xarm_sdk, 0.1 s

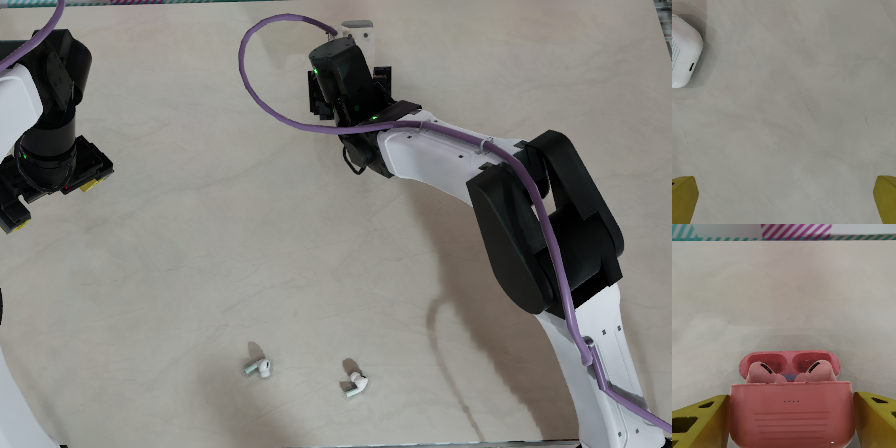R 563 -36 48, 83 4 -56, 4 -100 -1, 60. L 365 350 82, -8 35 -93, 68 -66 -31, 87. Camera -10 -6 795, 42 -1 -91, -4 -100 -1
right.set_servo_cartesian([563.2, -36.2, 48.5, -178.6, -55.9, 1.1])
right.set_gripper_position(549)
left.set_servo_cartesian([364.7, 350.3, 82.4, -161.6, -11.0, 42.3])
left.set_gripper_position(791)

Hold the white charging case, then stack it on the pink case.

right.set_servo_cartesian([549.7, -43.0, 16.0, -180.8, -47.2, 0.7])
right.set_gripper_position(421)
left.set_servo_cartesian([354.9, 378.8, 89.6, -161.4, -22.0, 55.9])
left.set_gripper_position(799)
